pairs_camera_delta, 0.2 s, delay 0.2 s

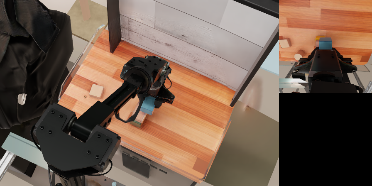R 26 14 859, -1 38 93, 92 36 -14, 28. Camera 887, 0 -37 -93

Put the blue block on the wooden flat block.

position x=-22 y=+14 z=+4 rotation rx=-0.1 ry=+1.2 rz=+3.0 grip=-11
